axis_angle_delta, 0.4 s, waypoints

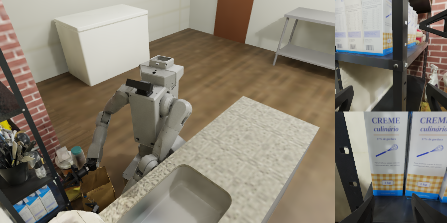R 569 -375 83, 97 -26 0, -26 -97 0, 46. L 638 -197 -8, 14 -97 21, -99 -15 -1, 89. Base. Camera 1121 632 1402, -72 -33 -61, -42 91 0

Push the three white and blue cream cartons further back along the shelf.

right position: -2.1 0.5 0.7; rotation: 0.89 0.44 -0.08 0.1; gripper: 6.3
left position: 0.0 0.0 0.0; gripper: 8.9
base: 0.0 0.0 0.0
